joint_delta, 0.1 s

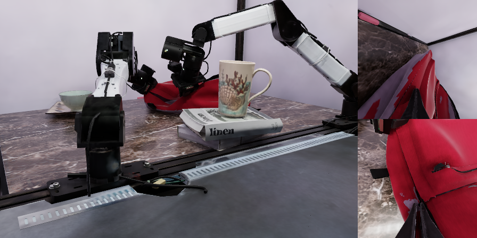R joints 59 141 126 -59 35 47, 380 -10 71, 59 -13 -80, 0 -99 17, 9. L joints -27 161 142 -8 38 -51, 584 -10 84, 35 -87 -36, -21 -44 87, 0. Camera -552 563 269, 83 -49 -25, -51 -86 -1

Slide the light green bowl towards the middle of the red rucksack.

R500494496531499499496 L498502498497504500500
